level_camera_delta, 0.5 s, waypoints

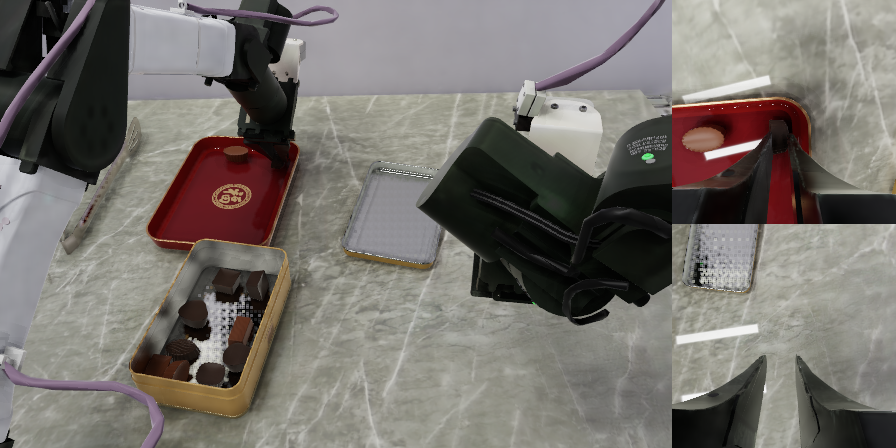R 151 378 352, 13 58 81, 99 -1 -15, 27. L -96 485 690, 14 82 56, 98 -4 -20, 17. Camera 516, -1 68 73, 100 2 0

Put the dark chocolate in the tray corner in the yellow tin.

R500500500500500500499 L498409484506500497492
